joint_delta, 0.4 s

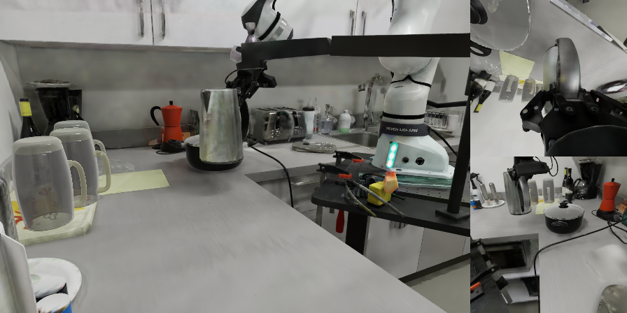R joints -16 1 22 -138 57 135 -116, 500 158 275, 10 61 -79, -98 19 2, 42. Camera -43 1047 373, 50 -83 -26, -86 -51 0

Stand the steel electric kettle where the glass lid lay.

R512528509492535554461462
